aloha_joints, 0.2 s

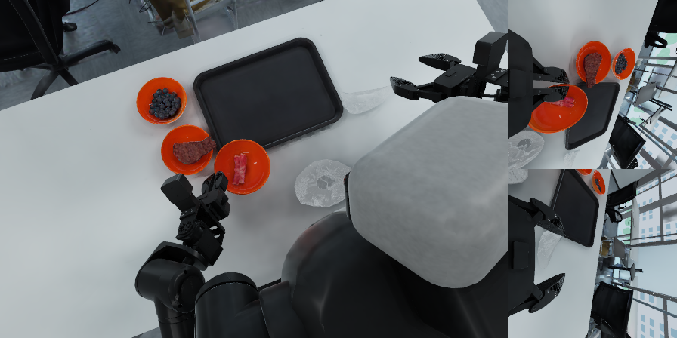R joints 19 -6 -27 -154 18 71 59, 372 -332 195, 78 21 -59, 26 -97 -1, 92. L joints 43 22 22 -150 74 58 29, 287 211 104, 64 -26 -73, 1 -94 34, 4. Camera 130 157 884, 17 -6 -98, -34 -94 -1
[0.750, 0.383, 0.379, -2.623, 1.293, 1.008, 0.500, 0.05, 0.340, -0.111, -0.470, -2.685, 0.319, 1.247, 1.030, 1.00]

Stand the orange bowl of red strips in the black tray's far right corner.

[0.746, 0.383, 0.377, -2.623, 1.294, 1.008, 0.499, 0.00, 0.340, -0.111, -0.470, -2.685, 0.319, 1.247, 1.030, 1.00]
